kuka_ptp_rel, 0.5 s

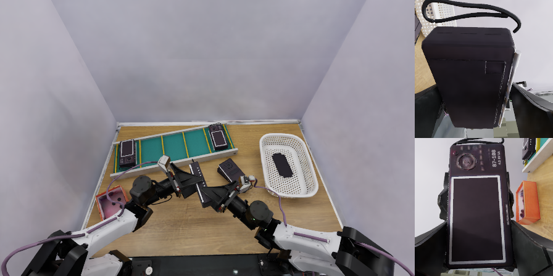R joints 52 65 14 55 7 84, 209 -14 231, 71 70 8, 11 0 -99, 76. L joints -32 75 27 49 32 -84, 246 14 240, 44 -90 1, -11 -4 99, 85. Camera -66 -8 887, 62 -3 -78, -5 -100 -1

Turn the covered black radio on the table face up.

R: PTP_REL {A1 0.20, A2 0.16, A3 0.01, A4 0.20, A5 0.26, A6 -0.04}
R: GRIP(60.7)
L: PTP_REL {A1 0.56, A2 -0.59, A3 -0.44, A4 -0.17, A5 0.61, A6 0.00}
L: GRIP(86.2)
